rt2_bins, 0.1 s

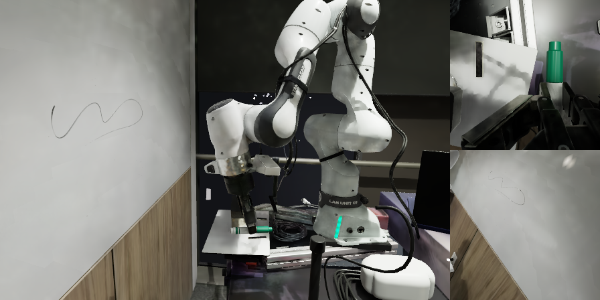R 276 193 155, -25 -6 -97, -20 98 -1, 18. Camera 261 904 526, 12 -97 -21, -99 -12 0

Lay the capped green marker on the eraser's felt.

0 133 118 135 128 129 124 255
